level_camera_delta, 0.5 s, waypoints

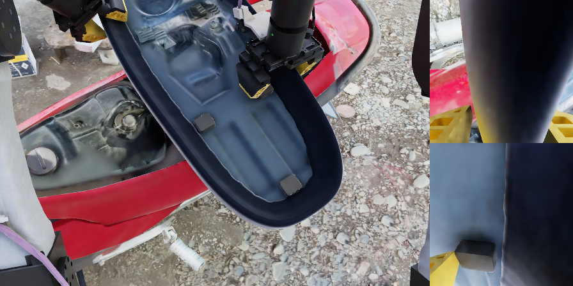R 111 425 502, -1 99 14, 85 -7 52, 78. L -190 392 623, 51 75 42, 79 -60 11, 46. Camera 1125, 1 76 64, 100 -1 0

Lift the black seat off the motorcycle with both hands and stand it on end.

R500454498500500501485 L502460495499500499456
